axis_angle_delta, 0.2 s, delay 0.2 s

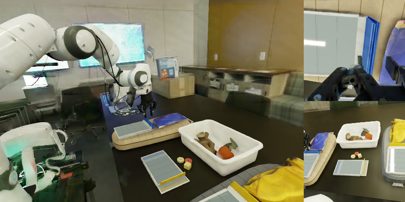R 611 437 156, 3 1 -100, 100 9 4, 43. Camera 299 -452 546, 34 89 -29, 92 -38 -7

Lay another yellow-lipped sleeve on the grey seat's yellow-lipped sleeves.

position: -2.1 -8.5 0.6; rotation: -0.06 0.14 0.99 15.0; gripper: 4.6
